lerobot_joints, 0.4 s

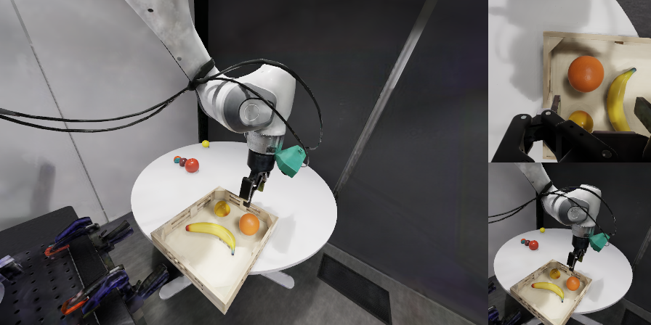R joints -31 22 5 -117 -3 139 -118, 532 -258 156, -1 0 -100, -100 -10 1, 83. Camera 194 -424 476, 74 48 -47, 58 -80 11
{"j1.pos": -30.8, "j2.pos": 22.5, "j3.pos": 5.1, "j4.pos": -117.3, "j5.pos": -3.0, "j6.pos": 138.8, "j7.pos": -118.5, "grip.pos": 99}

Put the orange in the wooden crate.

{"j1.pos": -30.7, "j2.pos": 23.2, "j3.pos": 5.1, "j4.pos": -116.8, "j5.pos": -3.0, "j6.pos": 139.0, "j7.pos": -118.3, "grip.pos": 100}
